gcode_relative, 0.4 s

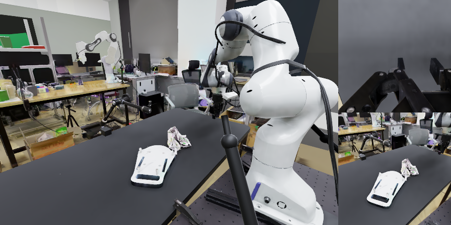R 454 -440 75, 0 0 -100, 1 100 0, 39. Camera -94 534 485, 68 -65 -33, -69 -72 0

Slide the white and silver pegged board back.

G91 G1 X0.0 Y0.4 Z0.2 A0.0 B0.1 C0.1 S83.6
